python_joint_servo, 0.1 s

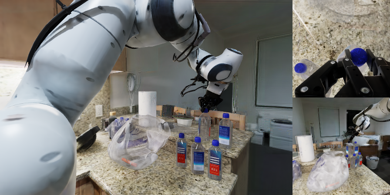R joints -21 30 10 -84 33 129 104, 782 -66 308, 40 43 -81, 73 -69 0, 31. Camera -67 -265 435, 81 59 -7, 59 -81 -1
arm.servo_j([-0.358, 0.523, 0.182, -1.462, 0.584, 2.245, 1.816])
arm.gripper.move(0.031)

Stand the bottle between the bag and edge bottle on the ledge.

arm.servo_j([-0.339, 0.567, 0.163, -1.415, 0.551, 2.246, 1.861])
arm.gripper.move(0.000)
